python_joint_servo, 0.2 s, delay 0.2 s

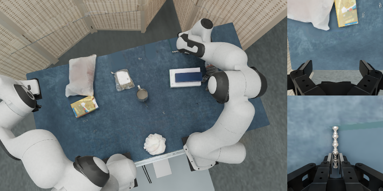R joints -25 37 15 -112 5 146 -148, 605 -331 24, 2 21 -98, 100 -8 0, 11. L joints 9 -4 21 -123 2 119 74, 454 514 304, 0 -1 -100, -100 -1 0, 85. Camera 164 51 1352, 16 -4 -99, -26 -97 0
right.servo_j([-0.439, 0.646, 0.264, -1.951, 0.088, 2.549, -2.575])
right.gripper.move(0.011)
left.servo_j([0.158, -0.074, 0.367, -2.142, 0.028, 2.071, 1.285])
left.gripper.move(0.085)

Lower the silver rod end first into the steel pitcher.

right.servo_j([-0.339, 0.547, 0.219, -1.989, -0.031, 2.515, -2.391])
right.gripper.move(0.000)
